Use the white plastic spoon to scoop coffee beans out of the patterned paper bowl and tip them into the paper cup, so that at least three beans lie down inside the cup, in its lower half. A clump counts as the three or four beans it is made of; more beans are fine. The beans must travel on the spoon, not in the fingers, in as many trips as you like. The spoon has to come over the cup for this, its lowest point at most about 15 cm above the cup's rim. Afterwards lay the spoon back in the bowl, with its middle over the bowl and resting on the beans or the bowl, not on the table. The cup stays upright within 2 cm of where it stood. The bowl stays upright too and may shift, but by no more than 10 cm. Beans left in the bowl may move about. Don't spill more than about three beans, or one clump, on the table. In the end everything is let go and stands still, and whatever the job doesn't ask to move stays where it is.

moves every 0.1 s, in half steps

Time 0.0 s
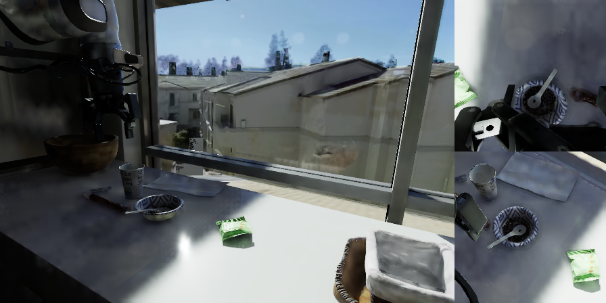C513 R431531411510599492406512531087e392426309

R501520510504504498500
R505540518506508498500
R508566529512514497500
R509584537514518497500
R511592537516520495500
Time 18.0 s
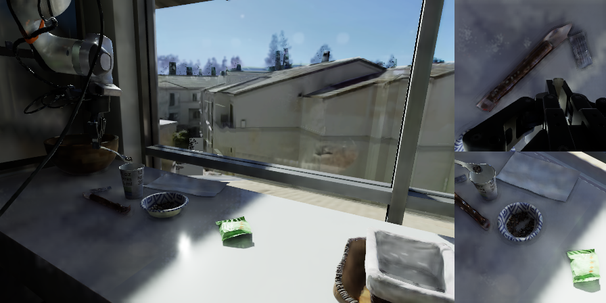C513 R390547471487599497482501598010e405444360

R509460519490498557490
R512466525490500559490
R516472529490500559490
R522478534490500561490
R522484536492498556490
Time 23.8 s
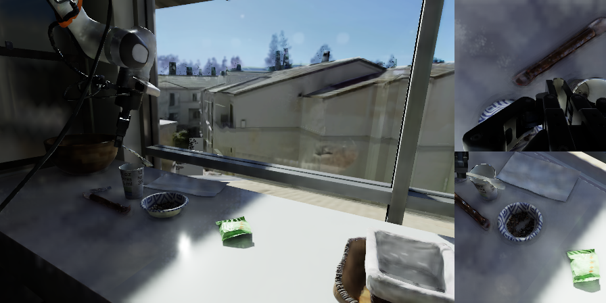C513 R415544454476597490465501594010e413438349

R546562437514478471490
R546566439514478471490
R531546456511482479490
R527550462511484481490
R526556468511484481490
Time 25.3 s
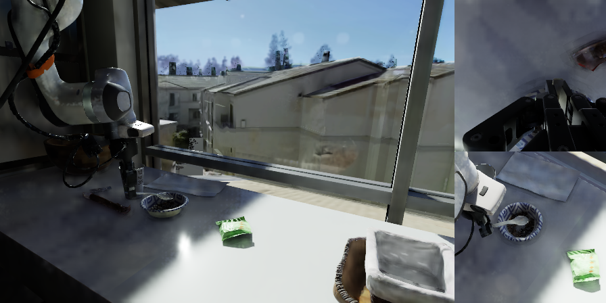C513 R430576434508600504451501587010e411435344

R491546521504496496490
R490540523
R491536521
R491534521
R491530521
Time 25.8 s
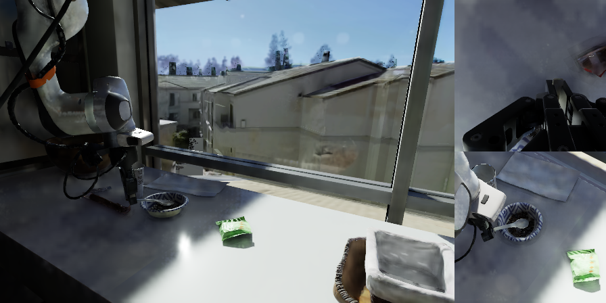C513 R431581434509599505451500587010e412437347

R491528521
R488530523502496498490
R488526523
R488522523
R489518521
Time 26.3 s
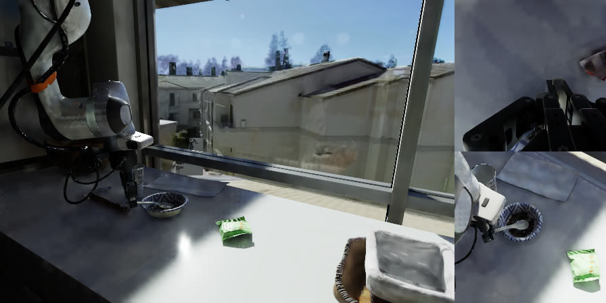C513 R431583434510599506450500587010e413438348

R491514521
R491514521
R489514521
R491514521
R495510518
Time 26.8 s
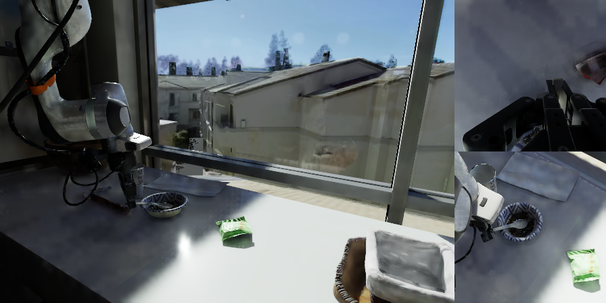C513 R429584435510599506449500586010e413438349

R499506514
R503502508
R504500504
hold
R500496498
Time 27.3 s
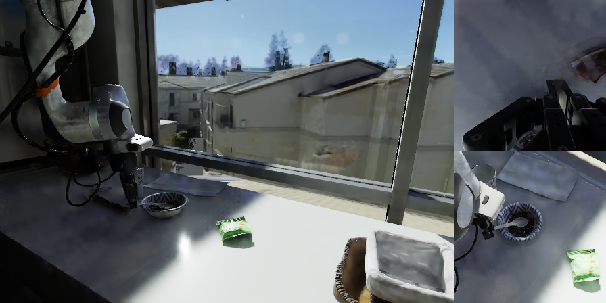C513 R430585437510599507449499586010e414440351

R500496496
R498498496
R498498496
R498498496
R498498496
R498498496
R498498496
R498498496
R500498496
R500498496
R500498496
R500498496
R500496496498500500520
R500496496498500500520
R500496498500500500519
R500496498500500500510
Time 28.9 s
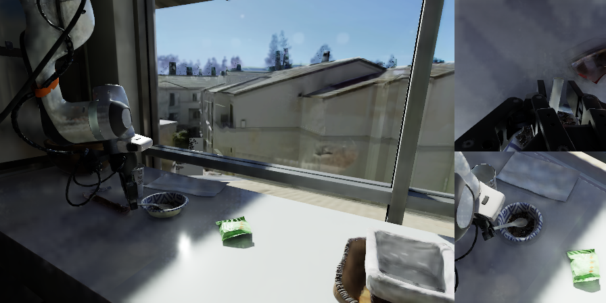C513 R430585437510599506449500586029e414440351

hold
hold
hold
hold
hold
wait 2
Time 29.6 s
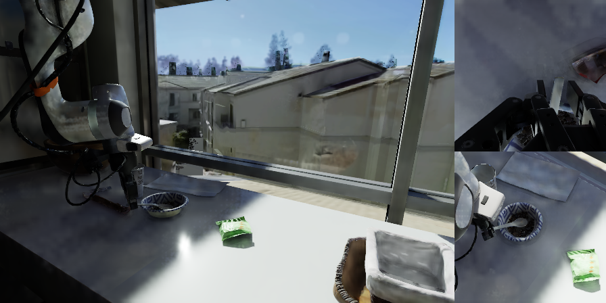C513 R430585437510599506449500586030e413439350

R498486500500500500540
R498470500500500500540
R496436498500500500540
R494408498500500500540
R494386494500498500535
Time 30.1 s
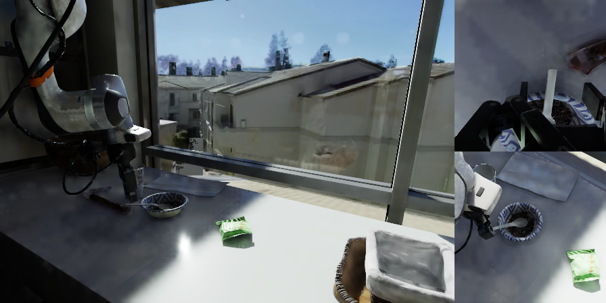C513 R429577437511599506450500587067e411436346

R497378492500498500525
R497396488500496502515
R499420488500496502505
R501456490
R502482494
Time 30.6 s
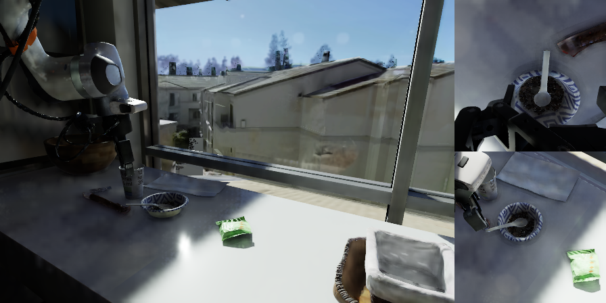C513 R428560436512599506450501587087e404430335

hold
R502506500
R502506502
R502504504
R504504504
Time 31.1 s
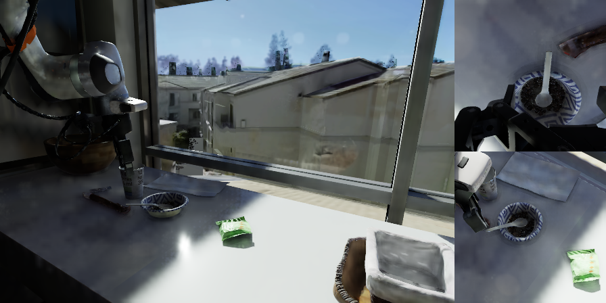C513 R428560435511599505449501586087e404430335

R502504506
R502502506
R500502506
R500502506
R500502506
R500502506
R500502506
R500502506
R500502506
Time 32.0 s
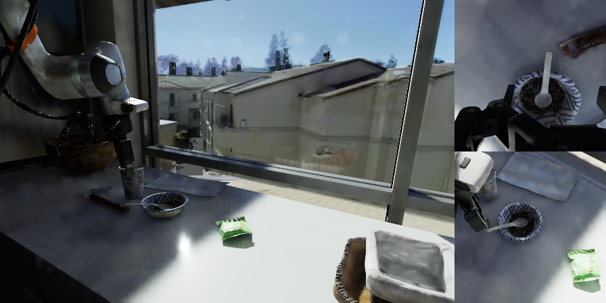C513 R428560435510599506449500586087e404430335

R500502506
R500502504
hold
hold
hold
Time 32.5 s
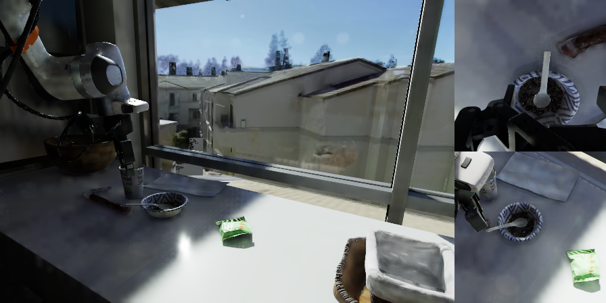C513 R428560436510599506449500586087e405430335

hold
hold
hold
hold
hold
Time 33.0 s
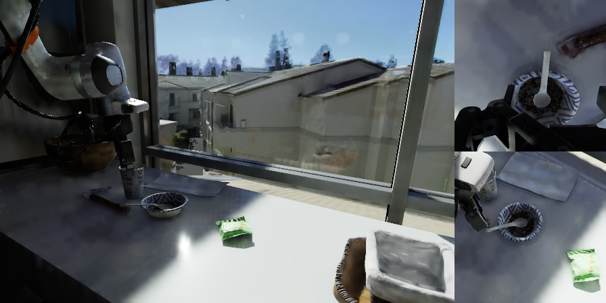C513 R428560436510599506449500586087e405430335

hold
hold
hold
hold
hold
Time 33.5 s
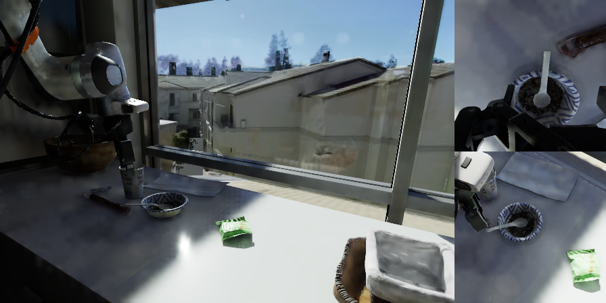C513 R428560436510599506449500586087e405430335

done
